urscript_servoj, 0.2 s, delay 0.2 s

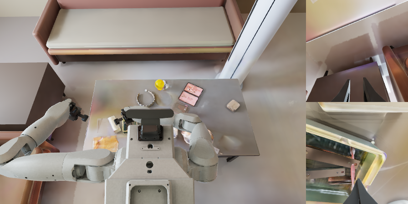R joints -47 -11 82 91 43 -50 77, 445 191 62, 19 10 -98, 86 47 21, 0. L joints 46 91 -71 -107 -18 -1 64, 422 558 152, 7 15 -99, -92 38 0, 18. Camera -168 -16 1382, 50 1 -86, 0 -100 -1
servoj([-0.8247, -0.1905, 1.4331, 1.5924, 0.7418, -0.8647, 1.3508]) # right
rq_move(255) # right
servoj([0.7952, 1.5952, -1.2423, -1.8664, -0.3199, -0.0112, 1.1222]) # left
rq_move(205) # left

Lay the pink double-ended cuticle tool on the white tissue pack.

servoj([-0.7807, -0.1885, 1.3940, 1.5853, 0.7843, -0.8357, 1.3704]) # right
